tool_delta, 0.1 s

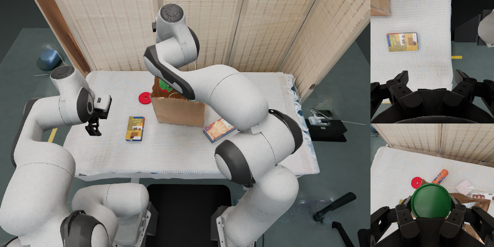R -86 669 727, -15 90 41, 97 5 24, 64. L -357 795 456, 1 100 2, -5 2 -100, 85. Camera 1114, 0 86 50, 100 0 0

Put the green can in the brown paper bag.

R479502546503500499460 L500500500
